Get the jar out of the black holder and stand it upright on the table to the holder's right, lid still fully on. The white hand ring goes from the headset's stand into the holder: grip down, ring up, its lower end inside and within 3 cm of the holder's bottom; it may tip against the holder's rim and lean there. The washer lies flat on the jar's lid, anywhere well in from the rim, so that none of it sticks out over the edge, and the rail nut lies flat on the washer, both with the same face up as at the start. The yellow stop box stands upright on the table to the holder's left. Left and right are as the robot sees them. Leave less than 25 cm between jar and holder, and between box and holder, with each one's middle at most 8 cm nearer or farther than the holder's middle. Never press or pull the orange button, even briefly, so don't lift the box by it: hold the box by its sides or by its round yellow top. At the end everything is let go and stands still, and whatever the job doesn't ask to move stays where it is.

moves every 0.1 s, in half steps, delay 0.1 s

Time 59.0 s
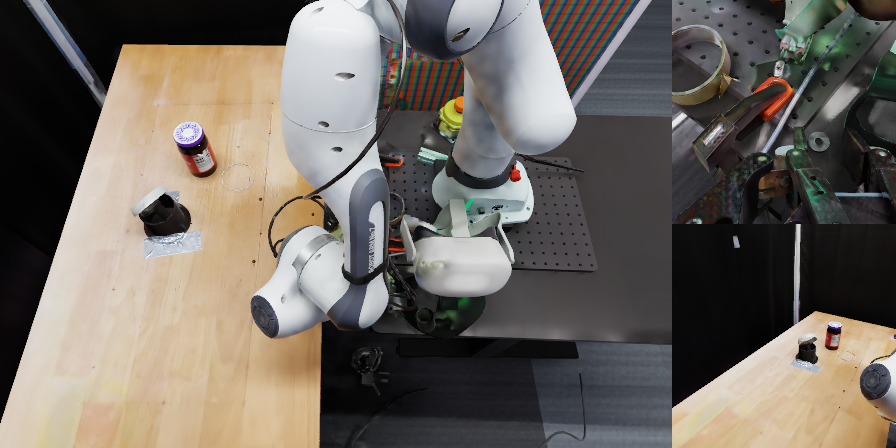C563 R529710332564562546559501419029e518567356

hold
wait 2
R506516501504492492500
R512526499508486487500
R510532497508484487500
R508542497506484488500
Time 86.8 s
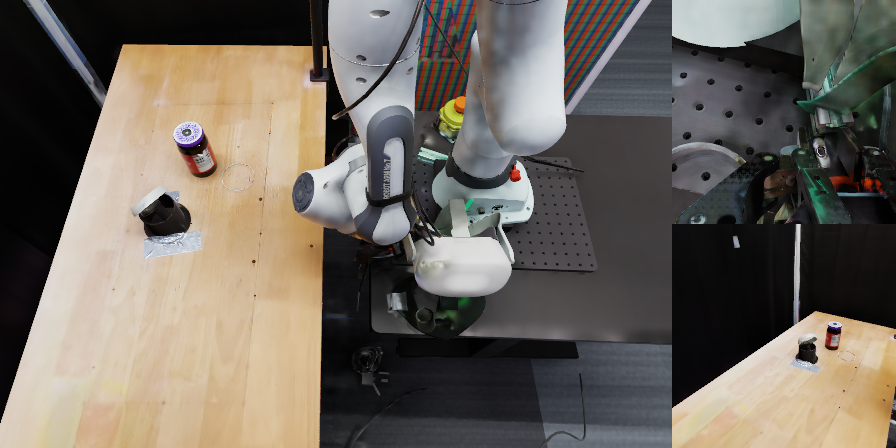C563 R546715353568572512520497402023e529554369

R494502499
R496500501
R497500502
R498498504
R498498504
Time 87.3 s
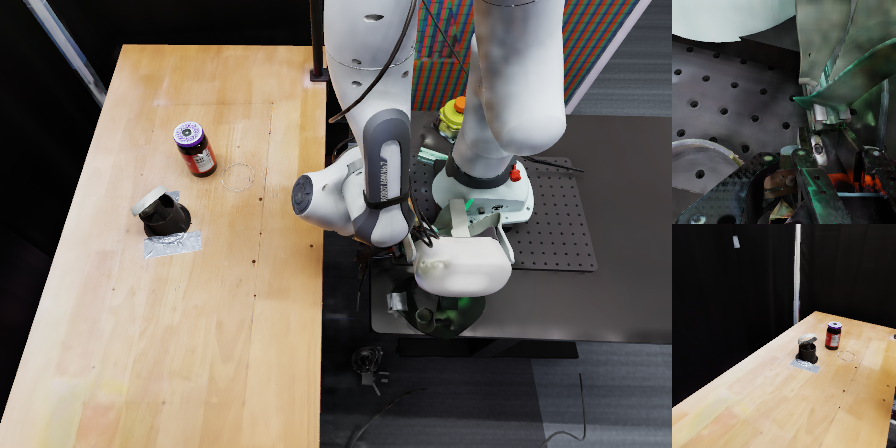C563 R546716352569572511519497402023e528555369

R498498504
R498498504
R500498503
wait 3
R500498503500498500477
R501498502500498500477
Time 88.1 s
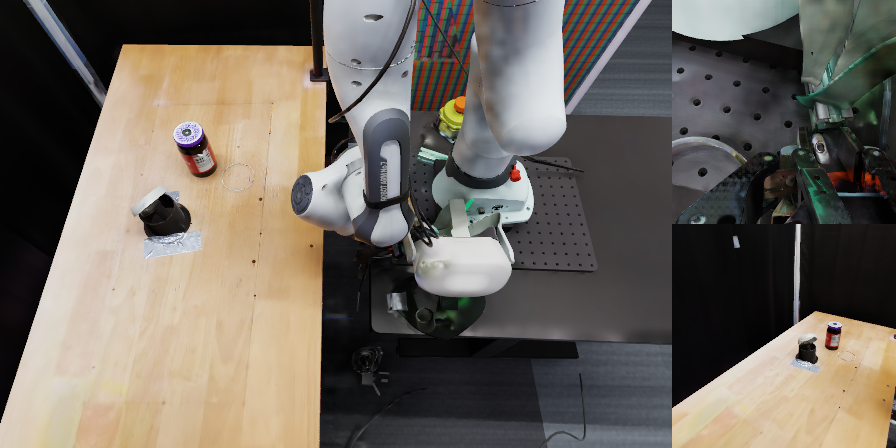C563 R546716353568572512520497402022e528555369

R500498500500500500479
R500498500500500500488
R500498500498500501490
R500498500498500501490
R500498500498500501490
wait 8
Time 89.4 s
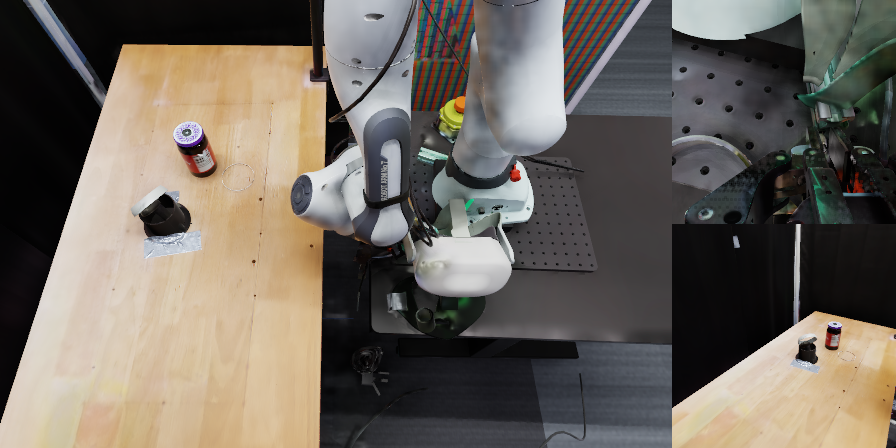C563 R545716353568572512520497402010e528555369

hold
hold
hold
hold
hold
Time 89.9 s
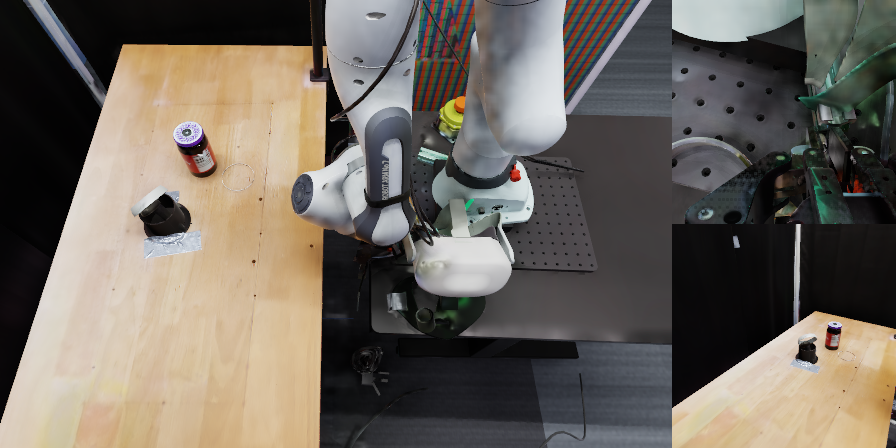C563 R546716353568572512521497402010e529555369

hold
R493492500
R485484503
R470468503
R456452500
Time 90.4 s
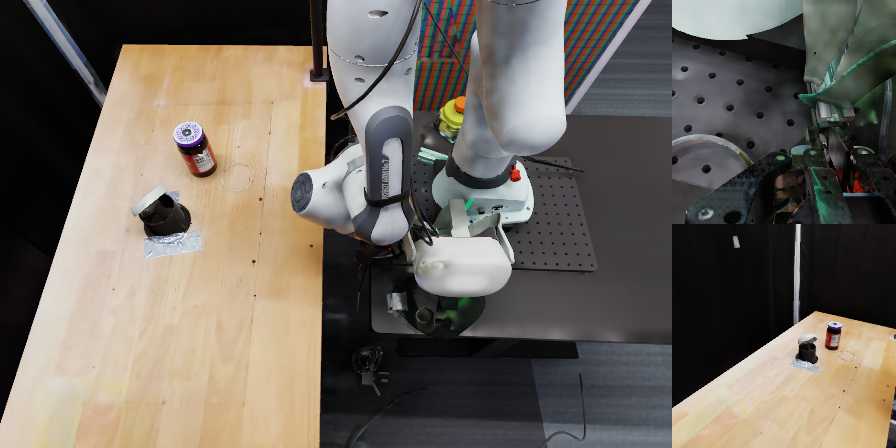C563 R545715353568573512521497402010e530554369

R439436495
R428426491
R416412487
R408402486
R396404494500492497490
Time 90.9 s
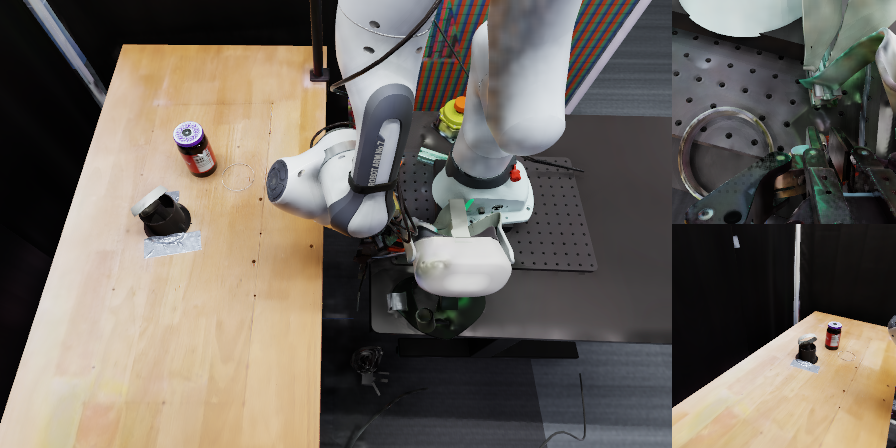C563 R532702352567573512521497402010e539549370

R386410504502486496490
R387432519502478496490
R392452532504472495490
R396466541504468495490
R423484534505476494490
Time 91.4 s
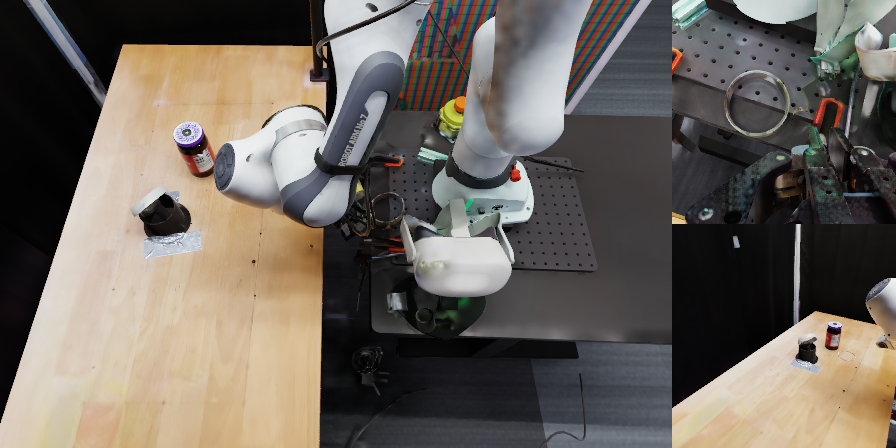C563 R515689352564574518531496405010e544547371

R423490534505476494490
R417492539505474494490
R405488543505470494490
R419492535504476492490
R416492534504476492490
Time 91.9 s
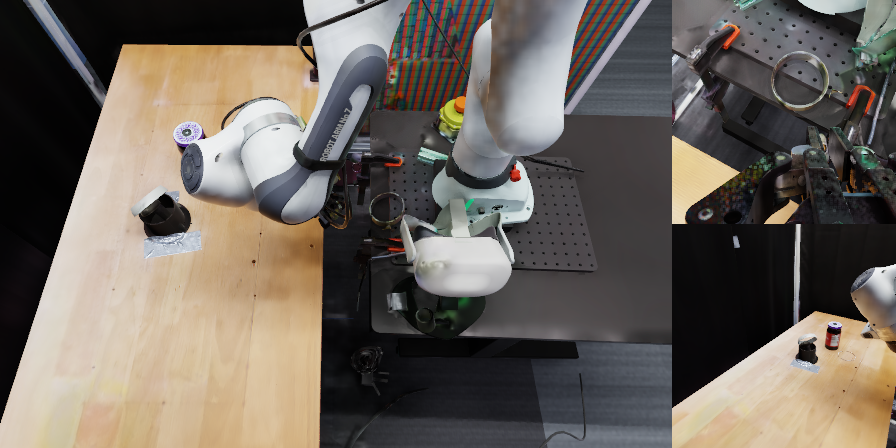C563 R502684357560575529546497411010e540549371

R411492538507474492490
R400488543507470492490
R417494536505476494490
R414494536505476494490
R410494539506474495490
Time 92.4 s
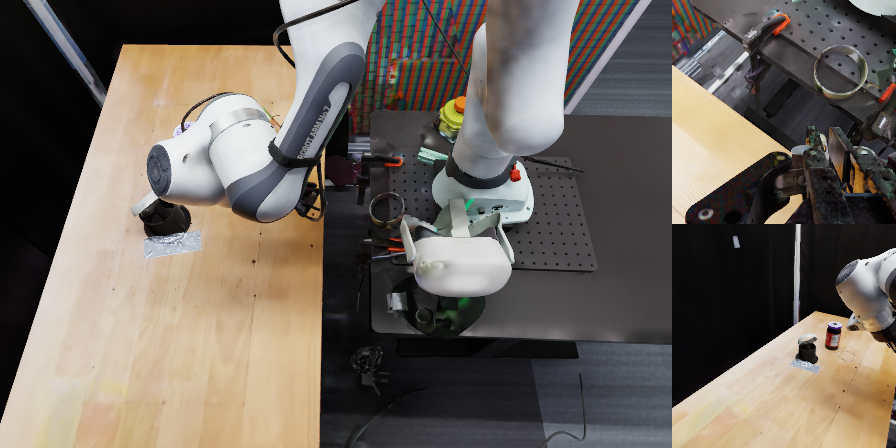C563 R489680362555574538560497420010e536551371

R398490543506470495490
R417496536506478495490
R414496536506476495490
R410494539508474494490
R398492543508470494490
